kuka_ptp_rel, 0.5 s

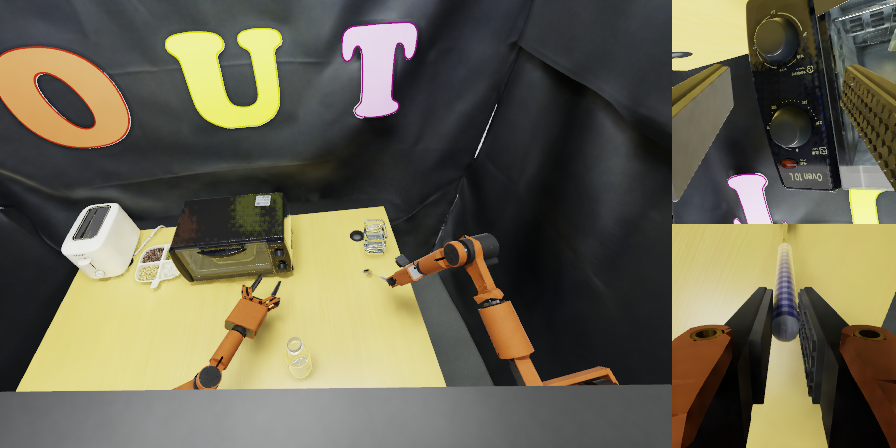R joints 123 -84 -107 -79 21 86 -13, 512 -181 138, 35 20 -91, 49 -87 0, 13. L joints -83 -74 144 -77 96 38 74, 527 204 110, 92 -23 -31, 29 94 17, 54. Torso joints 42. Base. Camera 56 0 919, 66 -1 -75, -1 -100 0

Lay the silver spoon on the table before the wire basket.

R: PTP_REL {A1 -4.04, A2 1.58, A3 -1.05, A4 1.39, A5 -0.13, A6 -2.58, A7 -0.45}
R: GRIP(5.9)
L: GRIP(55.7)
